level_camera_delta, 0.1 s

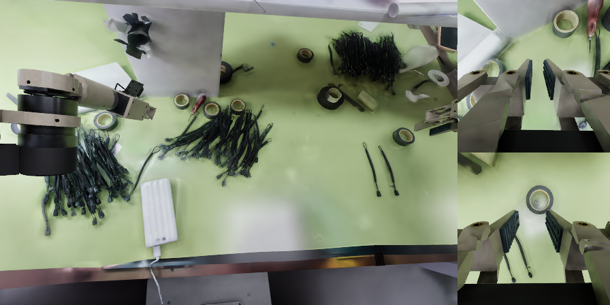R 571 462 293, 6 98 20, 95 0 -31, 33. L -176 494 334, 7 87 49, 93 12 -34, 14. Base. Head -8 65. Camera 566, 8 91 40, 100 -8 0

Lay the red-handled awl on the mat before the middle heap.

R500500500500500500501 L573496490503514486499 B500500500 E500501
